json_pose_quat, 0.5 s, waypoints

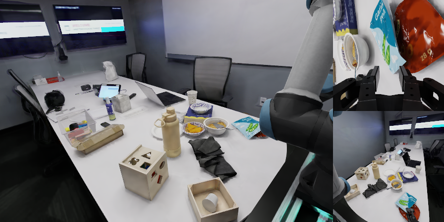R 288 -417 118, 67 35 -65, -58 -29 -76, 30. Camera 28 535 589, 71 -56 -42, -65 -76 -9
{"arm": {"position": [0.288, -0.417, 0.118], "rotation": [0.358, -0.775, 0.475, -0.214], "gripper": 0.030}}

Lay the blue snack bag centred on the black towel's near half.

{"arm": {"position": [0.285, -0.418, 0.066], "rotation": [0.477, -0.708, 0.434, -0.287], "gripper": 0.026}}
